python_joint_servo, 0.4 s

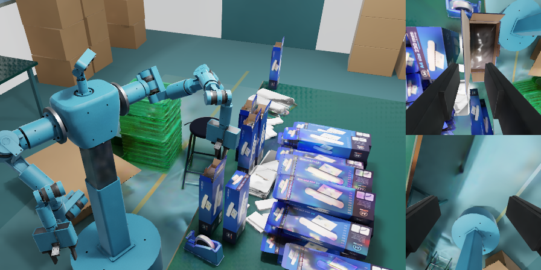R joints 133 -108 91 115 -27 -142 -153, 381 -410 238, 23 0 -97, -63 -76 -15, 72. L joints -29 80 28 -49 -130 96 42, 584 290 480, -7 -3 -100, -96 -25 8, 27. Torso joints 259. Base. Head 41 39. Camera 1403 -682 1454, -57 60 -56, 72 69 0
right.servo_j([2.315, -1.892, 1.588, 2.005, -0.475, -2.478, -2.673])
right.gripper.move(0.072)
left.servo_j([-0.515, 1.399, 0.487, -0.861, -2.261, 1.676, 0.726])
left.gripper.move(0.027)
torso.move(0.259)
base.move(0.000, 0.000, 0.000)
head.move(0.722, 0.682)

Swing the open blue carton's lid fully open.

left.servo_j([-0.460, 1.422, 0.501, -0.808, -2.260, 1.665, 0.761])
left.gripper.move(0.014)
head.move(0.721, 0.683)
